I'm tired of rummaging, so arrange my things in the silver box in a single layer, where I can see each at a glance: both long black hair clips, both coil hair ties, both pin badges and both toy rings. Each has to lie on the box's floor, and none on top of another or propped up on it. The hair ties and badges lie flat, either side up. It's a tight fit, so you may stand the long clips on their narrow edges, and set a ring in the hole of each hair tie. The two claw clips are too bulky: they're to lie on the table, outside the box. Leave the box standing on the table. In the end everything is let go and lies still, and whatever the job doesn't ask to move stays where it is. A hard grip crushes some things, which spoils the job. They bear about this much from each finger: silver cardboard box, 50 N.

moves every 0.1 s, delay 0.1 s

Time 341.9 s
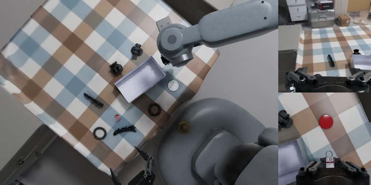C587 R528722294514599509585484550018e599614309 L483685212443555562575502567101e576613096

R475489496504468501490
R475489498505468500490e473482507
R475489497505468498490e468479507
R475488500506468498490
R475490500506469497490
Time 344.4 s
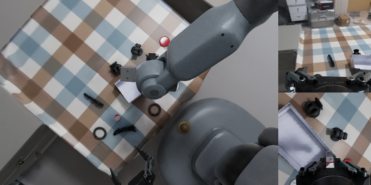C587 R508721290503594533507467594018e566595306 L483685212443555562575502567101e576613096

R501525505
R502527506
R504526502
R503522501e492507490
R502516501e491502492
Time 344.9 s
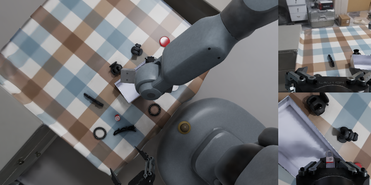C587 R508733291503594534507466594018e562599301 L483685212443555562575502567101e576613096

R502511503
R502506505
R503505504500501500490
R503503502
R503502502e498498499
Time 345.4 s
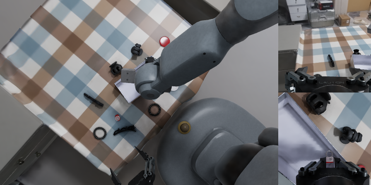C587 R508736292503594534508466594018e559599299 L483685212443555562575502567101e576613096

R502502501500500500514e496497499
R500501501501500500508
R500500501500500500505
hold
R502501501
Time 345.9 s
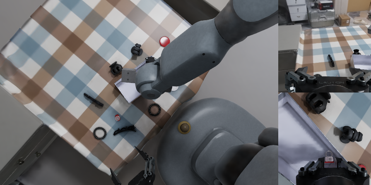C587 R508736292503594534508466594025e559599299 L483685212443555562575502567101e575614096

hold
hold
R500496498 L498505502498500498460
R500492497 L495510503496499496460
R499489496 L490517507494499492460
